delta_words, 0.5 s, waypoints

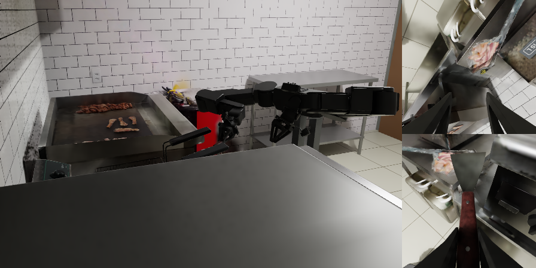R 105 645 1666, -45 55 -71, -85 0 53, 24. L 294 509 1331, -51 85 -15, -43 -40 -81, 44. Base. Camera 995, 0 34 94, 100 0 0

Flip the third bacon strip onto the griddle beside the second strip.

R right 2 down 173 near 29 tipaway 1 cw 6 close 24 L right 0 tipaway 0 open 1 B500500500
